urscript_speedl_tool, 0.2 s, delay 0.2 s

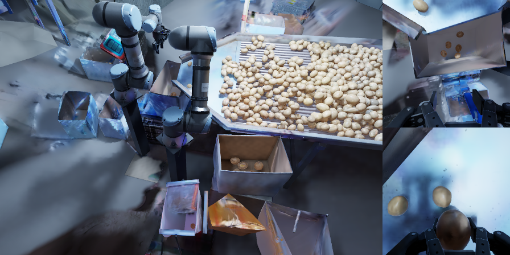R 77 1205 1459, 0 100 -1, 98 0 -18, 54. L -233 1093 1518, 0 100 0, -40 0 -92, 67. Camera 1203, 0 80 59, 100 0 0

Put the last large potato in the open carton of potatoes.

speedl(in_tool([-0.121, 0.064, -0.208, -0.02, 0.01, 0.20]), a=5) # right
rq_move(213) # right
speedl(in_tool([0.000, 0.000, 0.000, 0.00, 0.00, 0.00]), a=5) # left
rq_move(62) # left
